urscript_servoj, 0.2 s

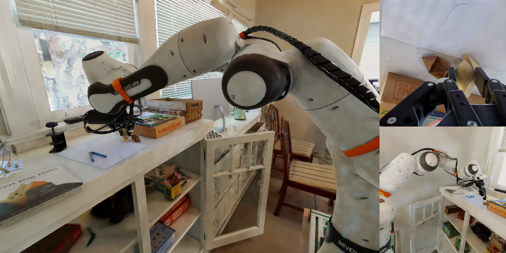R joints 30 42 -28 -67 -9 116 73, 792 70 46, 26 -40 -88, 85 52 2, 31. Camera 125 526 294, 56 -78 -29, -82 -57 -2
servoj([0.5291, 0.7361, -0.4887, -1.1611, -0.1633, 2.0332, 1.2694])
rq_move(165)

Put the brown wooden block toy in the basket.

servoj([0.5340, 0.7051, -0.4856, -1.1309, -0.1641, 1.9615, 1.2465])
rq_move(255)
